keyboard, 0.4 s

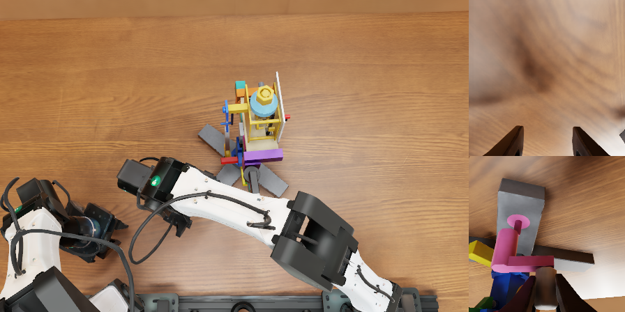R -65 823 246, 22 87 45, -91 1 42, 14. L -245 862 133, 40 91 11, 39 -28 88, 36. Camera 913, 0 94 34, 100 0 0

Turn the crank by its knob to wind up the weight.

R> d1 f1 x14
